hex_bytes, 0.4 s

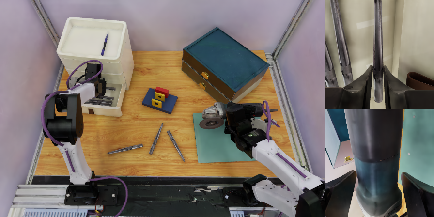R 265 826 462, 29 57 77, 0 81 -59, 71. L -309 918 654, -32 76 57, 12 -56 82, 14. Camera 971, -1 86 50, 100 1 0

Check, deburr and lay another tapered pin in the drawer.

7FF8047FA8048097F3A7580180E7FD803803800FFF
